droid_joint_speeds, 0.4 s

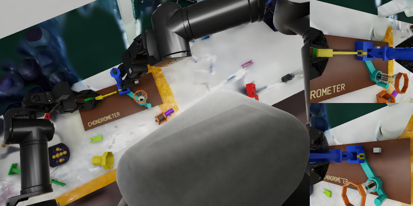R joints 83 -158 -66 -99 106 -35 -13, 406 77 135, 0 50 -87, -100 0 0, 22. L joints -11 33 -11 -81 -11 -1 -81, 406 193 34, 0 -71 -70, -100 0 0, 16. Camera 145 34 873, 19 -7 -98, -34 -94 0

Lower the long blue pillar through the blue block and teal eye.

[0.04, -0.01, 0.03, 0.03, 0.03, 0.03, 0.01, 1.00, 0.00, 0.00, 0.00, 0.00, 0.00, 0.00, 0.00, 1.00]
